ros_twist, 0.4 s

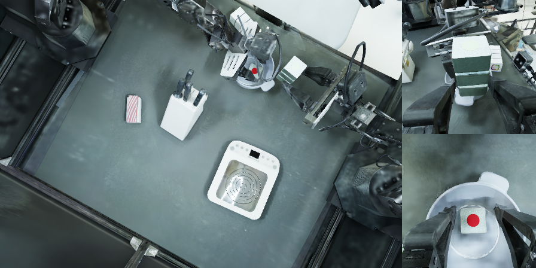R -133 47 48, -4 72 -69, 100 5 -1, 48. L -118 122 151, -19 -94 -27, -98 20 0, 37. Camera 148 22 784, -7 -4 -100, -47 88 0

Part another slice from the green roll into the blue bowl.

right_twist: {linear: {x: -0.006, y: -0.063, z: 0.119}, angular: {x: 0.54, y: -0.03, z: -0.34}}
right_gripper: {position: 0.053}
left_twist: {linear: {x: -0.021, y: -0.092, z: -0.025}, angular: {x: 0.01, y: 0.00, z: 0.00}}
left_gripper: {position: 0.022}
